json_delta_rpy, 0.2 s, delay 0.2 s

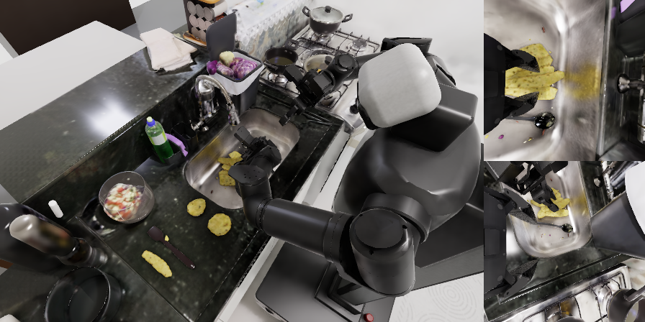R 385 -282 62, 33 -9 -94, -27 -96 0, 92. L 520 -93 -122, 59 -3 -81, 0 -100 4, 52. Camera 125 451 822, 33 -48 -81, -83 -56 -1

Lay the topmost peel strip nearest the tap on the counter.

{"right": {"grip": 1.00}, "left": {"position": {"x": 0.5, "y": 0.6, "z": -9.8}, "rotation": {"roll": 0.1, "pitch": 0.0, "yaw": -0.1}, "grip": 0.58}}
